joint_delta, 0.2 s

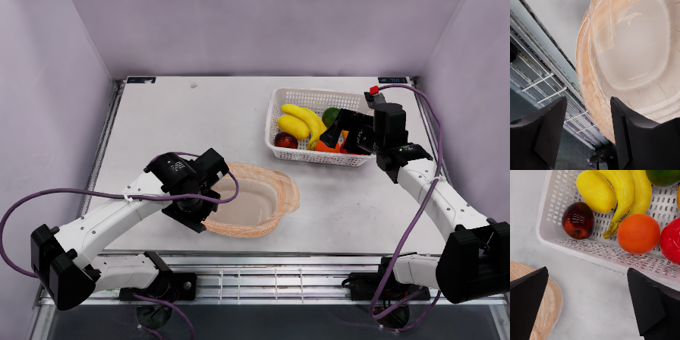R joints 11 71 51 -11 -14 25, 351 -176 193, 76 40 -51, 15 -87 -47, 84. L joints -45 66 61 -81 -12 -108, 139 169 152, 19 10 -98, 88 -46 13, 50. Camera -204 30 933, 52 2 -85, 0 -100 -2

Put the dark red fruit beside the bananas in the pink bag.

R525617643370503472500 L567496599433529590501
